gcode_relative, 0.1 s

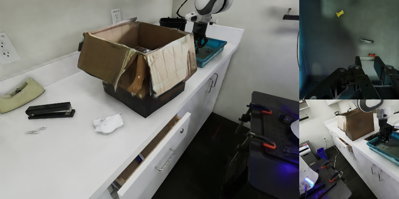R 567 -311 59, 3 1 -100, -98 20 -2, 28. Camera 398 623 439, 35 -68 -64, -89 -45 -1

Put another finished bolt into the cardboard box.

G91 G1 X0.6 Y1.1 Z1.0 A0.2 B-0.1 C-0.1 S0.0
